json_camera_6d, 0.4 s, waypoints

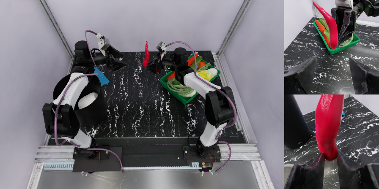R 28 -159 893, -94 -23 27, 35 -71 61, 22. L -93 -179 809, 96 -24 15, 28 81 -51, 64. Camera 936, -2 -52 -86
{"right": {"position": [0.028, -0.159, 0.893], "rotation": [-0.057, -0.666, -0.744, 0.349, -0.712, 0.610], "gripper": 0.022}, "left": {"position": [-0.093, -0.179, 0.809], "rotation": [0.004, -0.532, -0.847, 0.280, 0.813, -0.510], "gripper": 0.064}}

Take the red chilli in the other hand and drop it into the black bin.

{"right": {"position": [0.008, -0.174, 0.870], "rotation": [-0.028, -0.516, -0.856, 0.251, -0.832, 0.494], "gripper": 0.000}, "left": {"position": [-0.076, -0.183, 0.816], "rotation": [-0.004, -0.523, -0.852, 0.272, 0.819, -0.505], "gripper": 0.065}}
